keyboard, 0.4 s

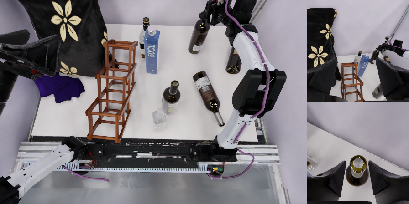R 238 572 626, -46 26 85, 88 -2 48, 52. L -239 283 243, 30 -19 94, 92 -21 -34, 84. Camera 830, 0 94 33, 100 0 0

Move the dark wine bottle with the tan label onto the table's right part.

R> r1 w1 z3
